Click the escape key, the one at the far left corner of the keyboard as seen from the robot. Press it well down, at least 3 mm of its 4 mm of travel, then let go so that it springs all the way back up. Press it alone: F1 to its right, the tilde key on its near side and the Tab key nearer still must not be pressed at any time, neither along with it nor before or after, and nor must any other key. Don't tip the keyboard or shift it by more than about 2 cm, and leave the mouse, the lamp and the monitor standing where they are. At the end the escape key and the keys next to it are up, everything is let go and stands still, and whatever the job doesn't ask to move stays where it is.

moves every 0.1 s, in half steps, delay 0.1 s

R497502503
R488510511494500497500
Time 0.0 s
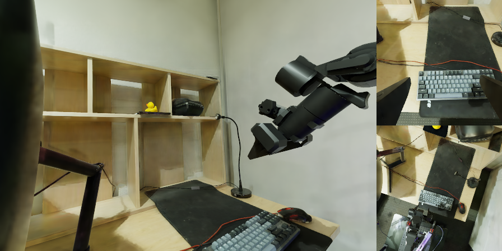C497 R546516349457563564583499556086

R472524523486500494500
R455538531482498492500
R445552538478498491500
R436568540474498486500
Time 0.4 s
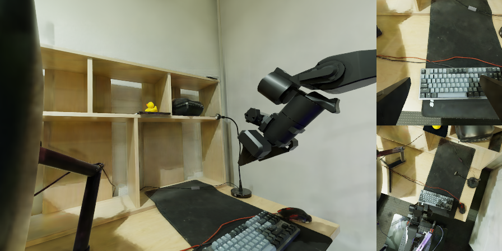C497 R539522354459571557582501558086

R429582541472500485500
R425594537471500483500
R425608531471500481500
R430614524472500479500
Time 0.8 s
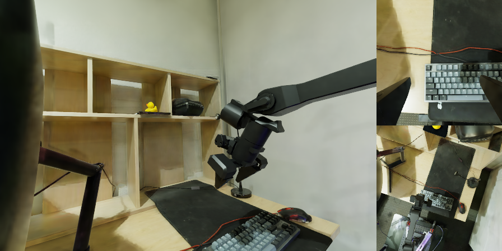C497 R523542361469587539581503558086

R436620516474498481500
R443616509477498481500
R452608501481500482500
R465590497484500485500
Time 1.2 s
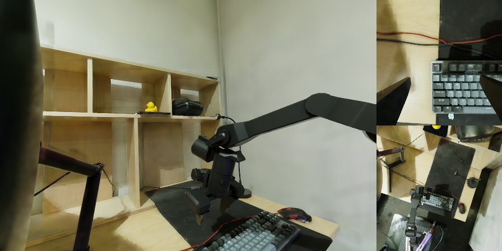C497 R512566363481595523581501559086

R476568498488500490500
R486540500493500493500
R494516500
hold
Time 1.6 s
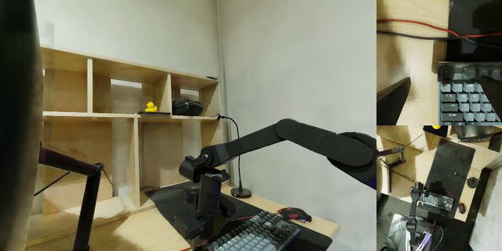C497 R508576362487598518581500559086

hold
hold
hold
R500500503501502501460
R501504504501502501460
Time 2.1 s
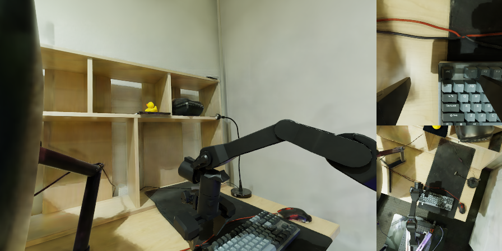C497 R508576362487598518581500559079

R501506504500500500460
R503506503500500500460
R501506504500500500472
R500510503500498500483
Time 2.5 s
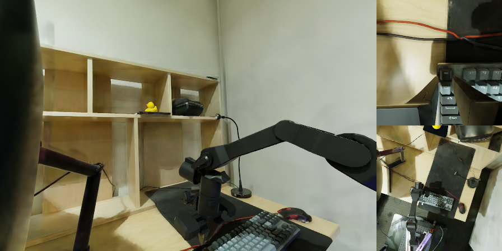C497 R509577363487597518582500558008

R501508504
R501508504
R500508500
R500508503
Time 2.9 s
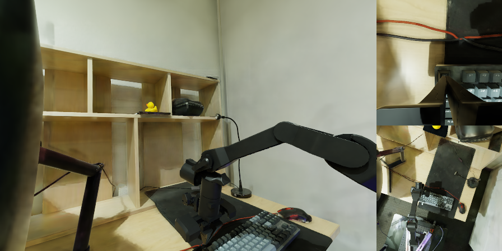C497 R509579364487597518581500558000

R501510501
R499508501
R500508500
R500508500
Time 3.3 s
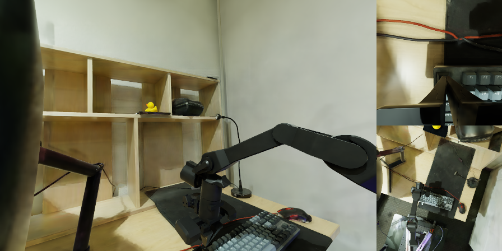C497 R509580364487597518581500558000

R500510500
R500512500
R499512501
R500510500
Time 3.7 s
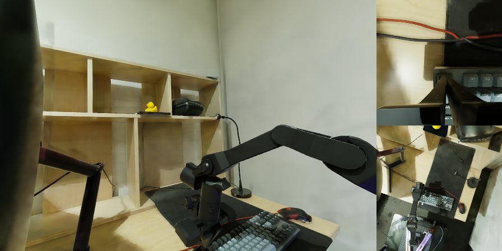C497 R509582364487597519581500558000

R501510499
R500510500
R500510500
R499510499
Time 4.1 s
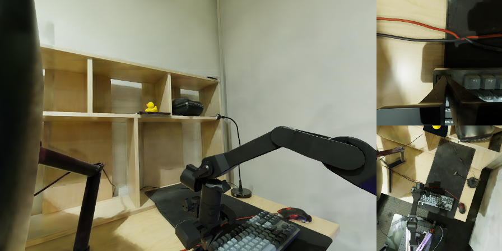C497 R509583364486597519581500558000

R500500500
R500500500
hold
R500504500
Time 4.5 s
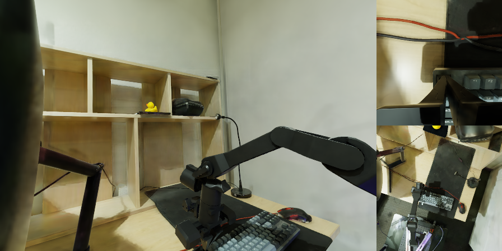C497 R509583364487597519581500558000

R500488500
R500476500
R500452500501500501540
R502438496501500501540
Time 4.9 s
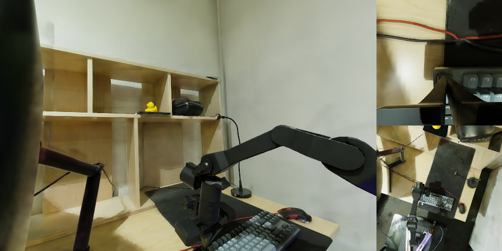C497 R509580364487597518581500558004

R506426492501500501540
R509424486500500500540
R512434481500500500539
R513444479500500500527
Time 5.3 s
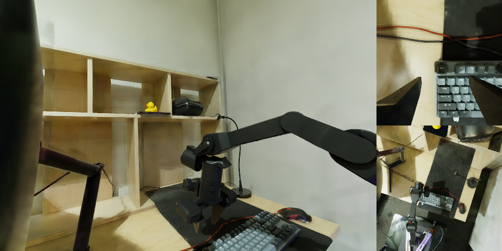C497 R510566363486597519581500558070

R512462483500500500505
R509474486
R504488493
R500496497
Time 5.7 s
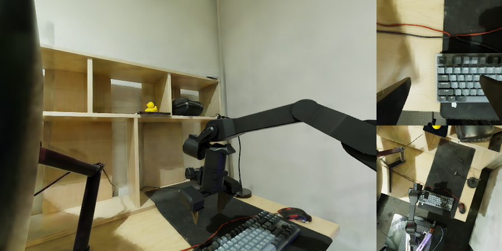C497 R512559360486597519581500559086

hold
hold
hold
hold
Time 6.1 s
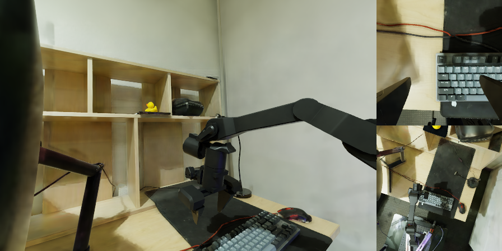C497 R512558360486597519581500559086

hold
hold
hold
hold
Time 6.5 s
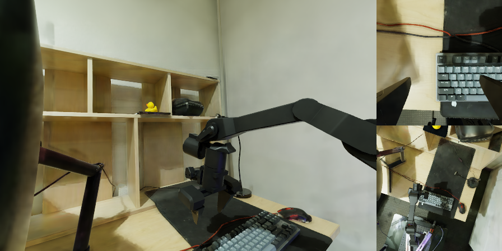C497 R512558360486597519581500559086

hold
hold
hold
hold
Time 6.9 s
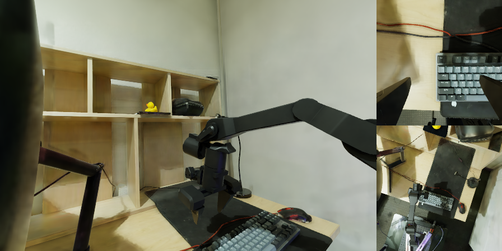C497 R512558360486597519581500559086

hold
hold
hold
hold
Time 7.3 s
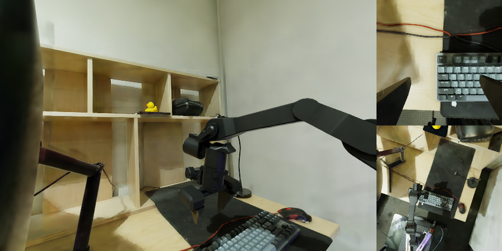C497 R512558360486597519581500559086

done
